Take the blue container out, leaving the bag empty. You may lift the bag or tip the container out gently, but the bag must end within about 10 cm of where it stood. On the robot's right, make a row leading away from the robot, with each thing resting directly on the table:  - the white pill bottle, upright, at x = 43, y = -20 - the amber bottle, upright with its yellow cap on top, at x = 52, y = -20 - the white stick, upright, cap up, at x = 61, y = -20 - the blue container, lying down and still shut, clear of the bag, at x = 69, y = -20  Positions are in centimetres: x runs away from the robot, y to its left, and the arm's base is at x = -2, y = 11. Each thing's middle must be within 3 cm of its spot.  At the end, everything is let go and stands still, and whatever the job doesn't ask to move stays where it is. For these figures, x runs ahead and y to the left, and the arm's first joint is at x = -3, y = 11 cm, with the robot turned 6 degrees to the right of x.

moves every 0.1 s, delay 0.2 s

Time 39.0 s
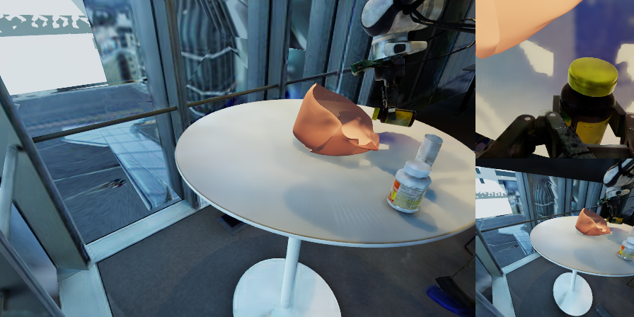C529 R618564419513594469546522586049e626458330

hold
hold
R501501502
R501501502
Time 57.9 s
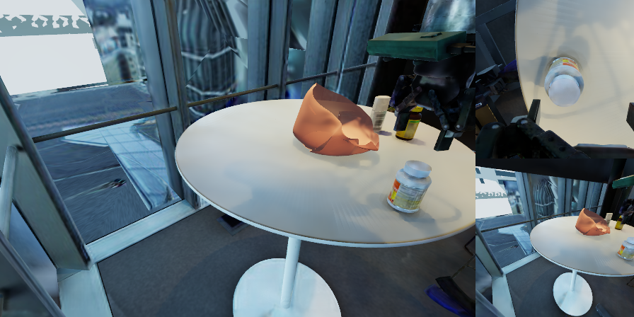C529 R581548346501600496488504599088e647419273

R505499496503500501500
R504499496
R504500496
R504500496
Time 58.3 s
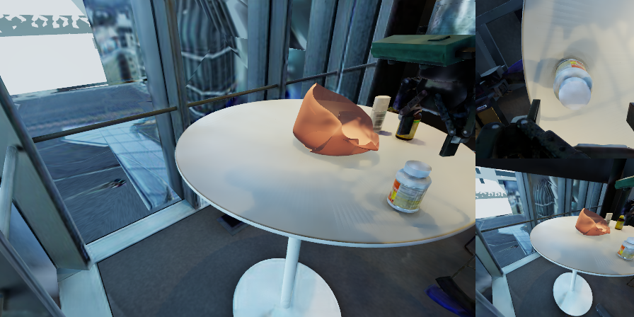C529 R581549343501600497488503599088e648419270

R504500497
R503499499
R502499501
R501500502
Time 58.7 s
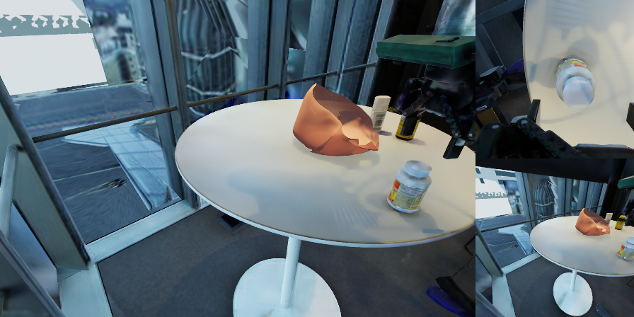C529 R582549341500600499487501599088e649419269

R500501502
R499501502
R499501501
R499501501
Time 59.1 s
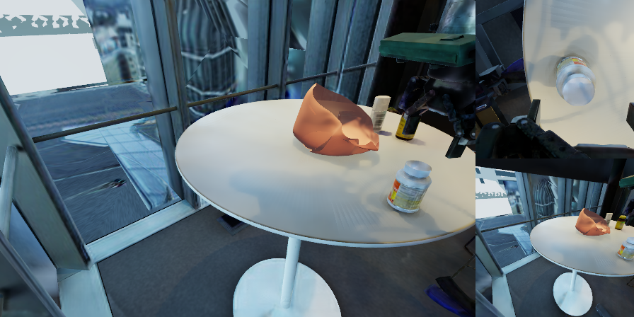C529 R583548341500600500488500599088e650419268

R499501501
R499501501
R499501501
R499501501
R498513503
R496525504
R496542504
R498556503
R500555502
R501549501
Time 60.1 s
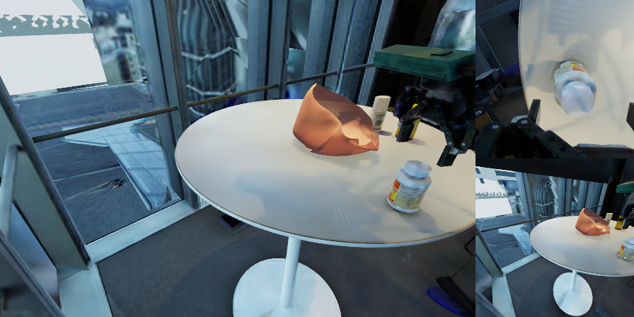C529 R581555342499600500487500599088e647419272

R501535501
R500523502
R500512502500500499460
R500504503501500499460
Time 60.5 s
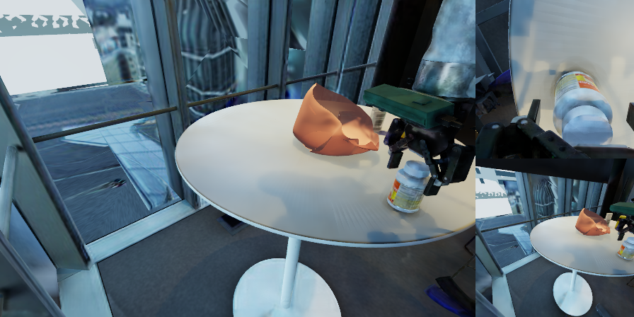C529 R582569342500600499487501599088e639422282

R500500503501500500460
R500499503501500500460
R500499503501500500460
R501499502501500499460
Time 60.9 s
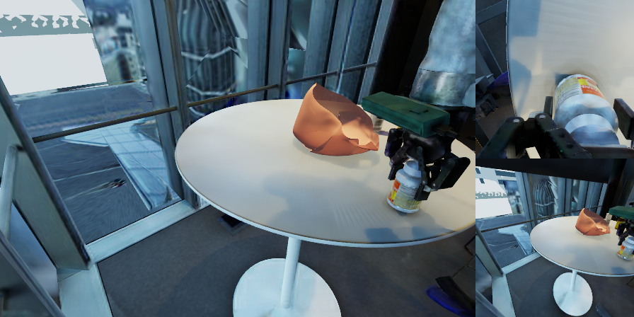C529 R581571342500600499487501599060e638422284

R501494502501500499460
R501488502501500499460
R501476502
R501465501
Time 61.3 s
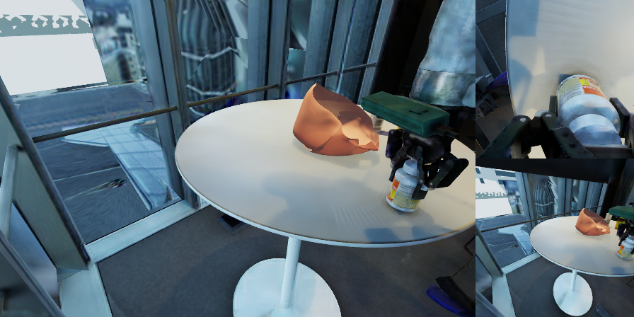C529 R581571342500600499487501599056e638422284

R502460500
R503460498
R504470496
R504481495
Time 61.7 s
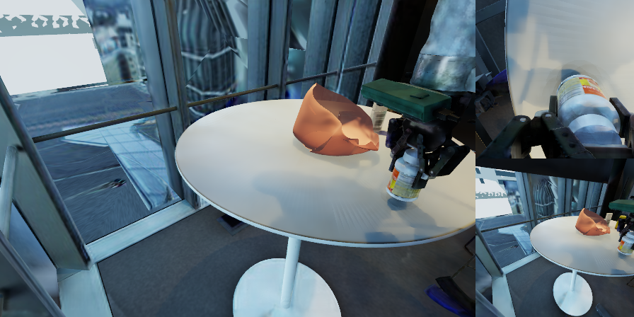C529 R581564344500600500487500599056e641421281

R503489494
R503494493
R503495493
R503495494
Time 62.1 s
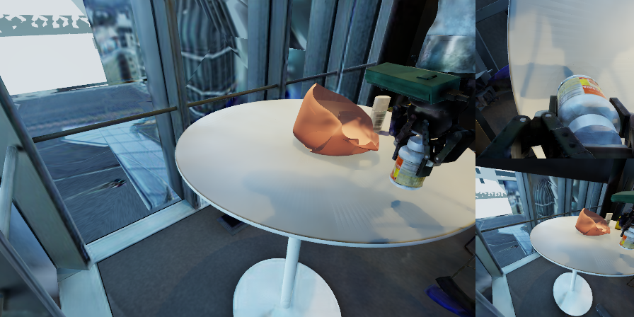C529 R581559344500600501487499599056e643420277

R502495495
R501495496
R500497497
R500499497
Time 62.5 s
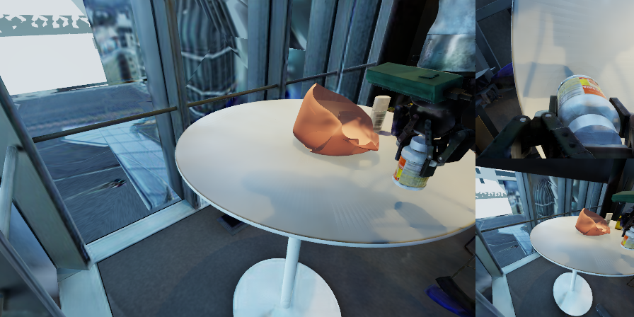C529 R582559343501600500487500599056e644420276

R500500498
hold
hold
hold
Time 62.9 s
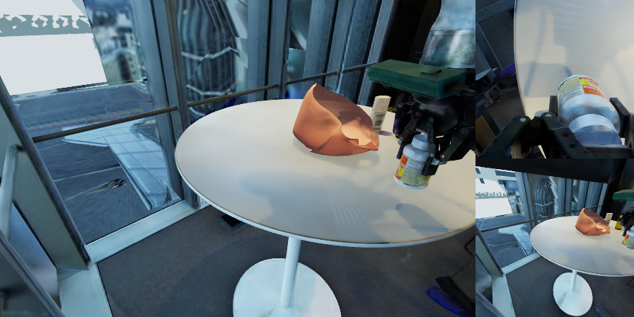C529 R582558342501600500487500599056e645420275

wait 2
R508501509500500501490
R517501518500501501490
R534501535500504501490
R548501549500506500490
R559501561500509500490
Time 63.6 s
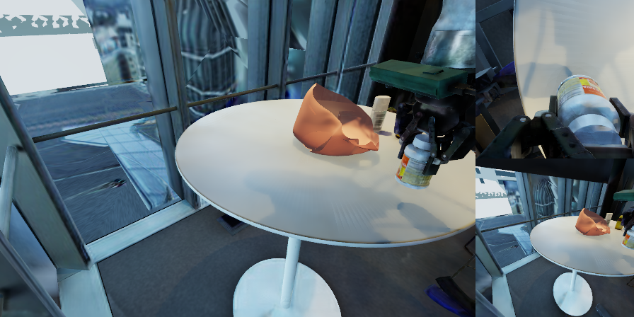C529 R584558344501600499488501599056e645420276

R563501567500510500490
R564503571500510500490
R564506572500510499490
R564509572499510498490
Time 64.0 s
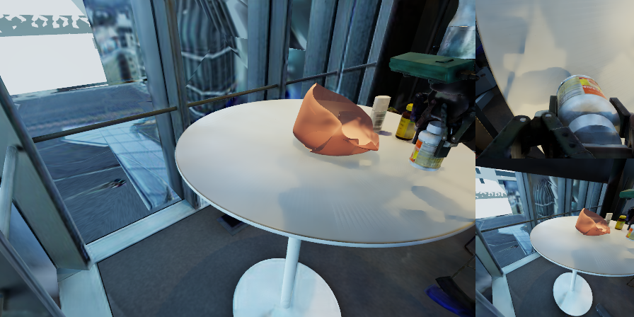C529 R601557359499600500497500600056e648420279

R564511572499510498490
R564513573498508498490
R564515574498507498490
R559519570498505498490
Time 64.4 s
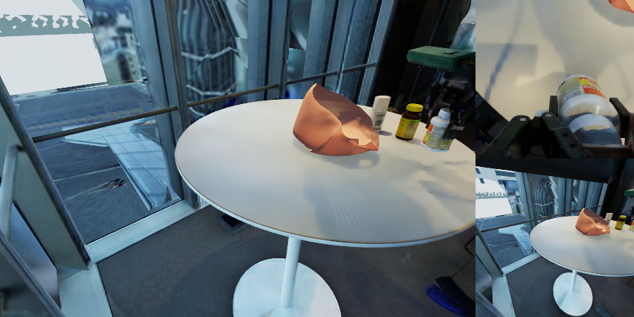C529 R621557378498600501508499600056e649422287

R555522566498503498490
R542527552
R530530540
R517530526
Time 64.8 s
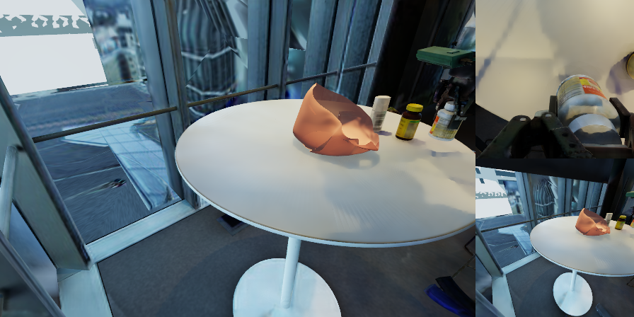C529 R638559395499600501513499599056e648426298

R508527517
R505521512
R504515510
R504512510
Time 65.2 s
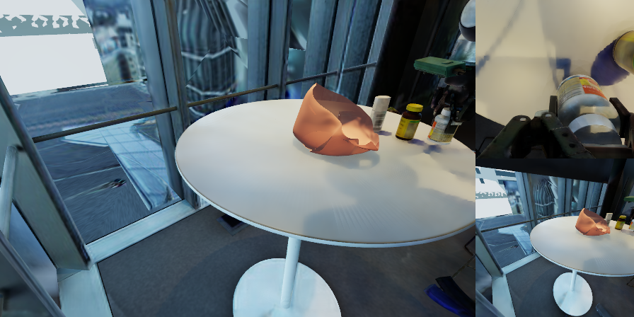C529 R643566401499600499513501599056e648430307

R504510510
R504510510
R504510510
R504510510
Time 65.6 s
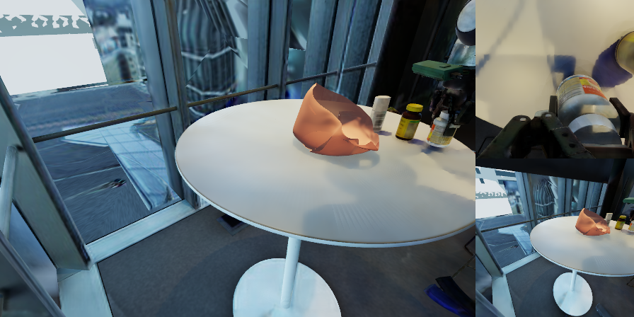C529 R643568401499600498513502599056e647431308

R504510510
R504510509
R504510509
R504509508501500500530
R503507507501500500530
